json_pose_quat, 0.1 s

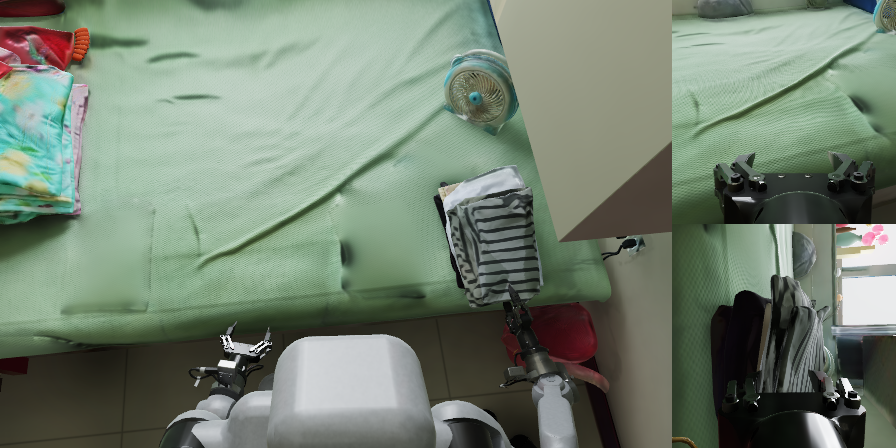R 383 -503 112, 97 18 -17, 17 1 99, 58. L 300 204 150, 80 -14 -58, -17 -99 0, 88. Camera 24 -25 1504, 38 0 -92, -3 -100 -1
{"right": {"position": [0.383, -0.503, 0.112], "rotation": [0.407, 0.496, 0.582, 0.500], "gripper": 0.058}, "left": {"position": [0.300, 0.204, 0.150], "rotation": [0.038, 0.886, -0.078, 0.455], "gripper": 0.088}}

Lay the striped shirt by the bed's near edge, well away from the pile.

{"right": {"position": [0.387, -0.502, 0.109], "rotation": [0.409, 0.498, 0.579, 0.499], "gripper": 0.038}}
